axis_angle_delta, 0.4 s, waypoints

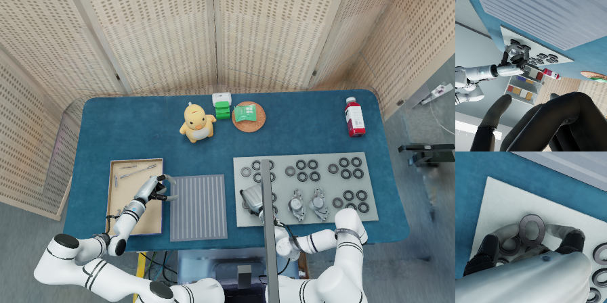R 327 -47 34, -4 10 -99, 94 35 0, 37, tips 23 97 116, 18 129 142, -2 80 88, -16 86 79, -35 85 78. L 366 234 157, 7 -94 -33, 91 20 -37, 53, tips -8 84 128, 4 128 154, 10 74 84, 22 85 73, 39 88 65. Camera 58 49 1342, 36 -2 -93, -4 -100 0

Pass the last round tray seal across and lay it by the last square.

right position: 0.0 0.1 -1.1; rotation: -0.34 -0.93 -0.13 0.1; gripper: 6.0; thumb: 0.1 -0.5 0.7; index: 0.1 0.7 0.1
left position: 0.0 0.0 -0.1; rotation: 0.73 -0.67 0.18 0.2; gripper: 6.0; thumb: 0.0 0.0 0.0; index: 0.0 0.0 0.0
